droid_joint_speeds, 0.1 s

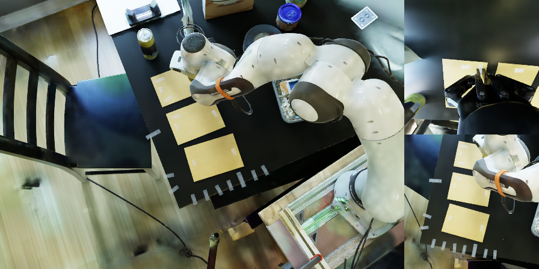R joints 11 51 9 -96 -14 144 -57, 620 222 16, -2 -2 -100, -100 6 2, 13. Camera 152 485 1383, 22 -12 -97, -54 -84 -1

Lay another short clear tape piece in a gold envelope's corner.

[0.02, -0.01, -0.02, -0.02, 0.04, 0.03, -0.04, 0.96]
